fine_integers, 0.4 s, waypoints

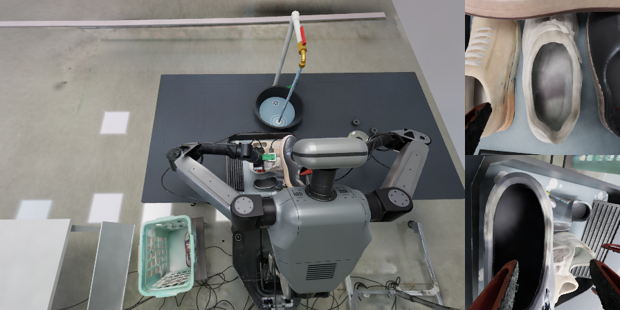R 196 -87 202, -4 55 -84, -17 82 55, 51. L 280 108 152, 12 -47 -87, -99 6 -16, 91. Camera -67 288 1166, 36 -2 -93, -6 -100 0
19624,-8699,20221,-2716,29923,8994,5101,28036,10758,15196,19027,-20933,6437,9140

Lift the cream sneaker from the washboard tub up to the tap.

19252,-4998,14012,-2815,29742,9224,4997,28708,5924,7007,18970,-20811,6400,9140
